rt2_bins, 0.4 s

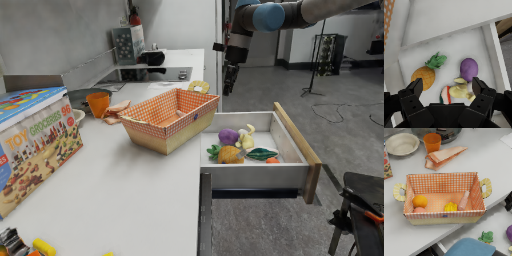R 601 -375 265, 16 20 -97, 11 -98 -19, 76. Camera 379 456 557, 36 -81 -45, -92 -39 -4

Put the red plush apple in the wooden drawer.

0 151 189 173 162 132 156 63
